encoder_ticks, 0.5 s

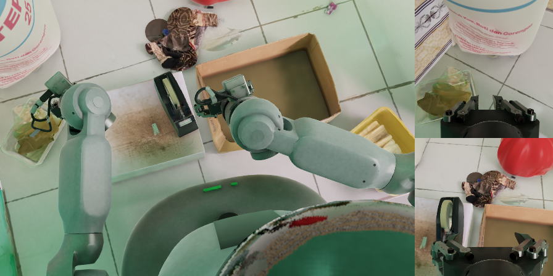R joints -38 61 -29 112 87 -41 71, 418 -22 247, 50 14 -85, 27 -96 0, 97. L joints 56 -75 -24 -88 -61 38 -66, 488 372 168, 36 41 -84, 64 -76 -10, 25. Camera 116 50 1262, 19 -3 -98, -16 -99 0
1613,2746,1718,3321,3040,1586,2853,97,2680,1191,1780,1048,1348,2482,1293,25

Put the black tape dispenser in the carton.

1715,2855,1634,3242,3162,1623,2962,97,2573,1201,1800,1224,1283,2419,1246,24
